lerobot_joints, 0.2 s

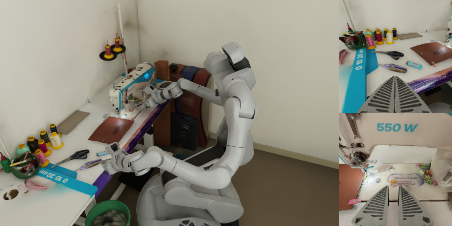R joints -103 -7 25 -146 46 -57 -42, 273 -469 45, 68 -43 -59, -53 -85 0, 26. L joints 55 32 11 -108 -10 51 -48, 477 87 95, 52 -64 -56, -78 -63 0, 0. Base. Camera 307 1094 1057, -13 -81 -56, -99 16 0
{"right_j1.pos": -103.1, "right_j2.pos": -6.7, "right_j3.pos": 24.7, "right_j4.pos": -146.1, "right_j5.pos": 46.4, "right_j6.pos": -57.1, "right_j7.pos": -41.6, "right_grip.pos": 22, "left_j1.pos": 54.7, "left_j2.pos": 32.4, "left_j3.pos": 10.9, "left_j4.pos": -108.1, "left_j5.pos": -10.3, "left_j6.pos": 50.7, "left_j7.pos": -48.0, "left_grip.pos": 0, "forward.pos": 0.0, "left.pos": 0.0, "turn_left.pos": 0.0}

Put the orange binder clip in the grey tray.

{"right_j1.pos": -102.3, "right_j2.pos": -7.0, "right_j3.pos": 24.9, "right_j4.pos": -145.3, "right_j5.pos": 46.5, "right_j6.pos": -57.3, "right_j7.pos": -41.6, "right_grip.pos": 22, "left_j1.pos": 54.7, "left_j2.pos": 32.4, "left_j3.pos": 10.9, "left_j4.pos": -108.1, "left_j5.pos": -10.3, "left_j6.pos": 50.7, "left_j7.pos": -48.0, "left_grip.pos": 0, "forward.pos": -0.2, "left.pos": -0.1, "turn_left.pos": 0.0}
